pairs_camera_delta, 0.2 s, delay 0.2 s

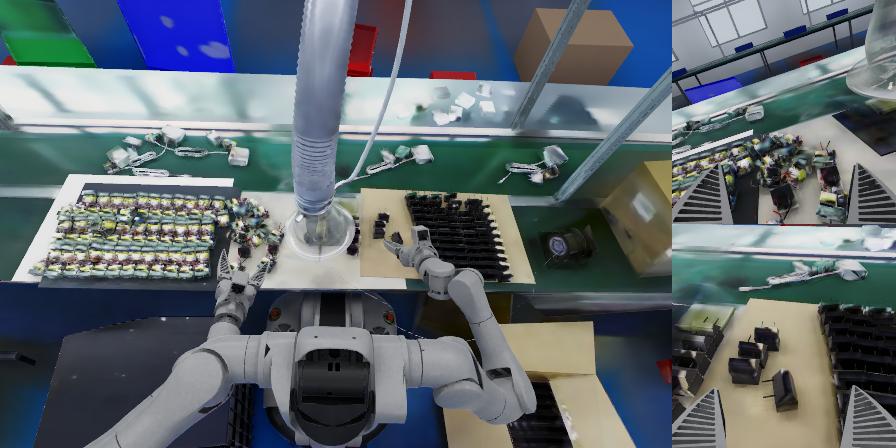R 228 54 1351, -13 -26 96, 99 -11 10, 119. L -269 104 1190, 0 -58 81, 94 28 20, 119. Camera 1245, 2 -54 -84

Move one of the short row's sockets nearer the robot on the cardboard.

R: position x=+2 y=+8 z=+17 rotation rx=+2.7 ry=-3.6 rz=-4.1 grip=-6
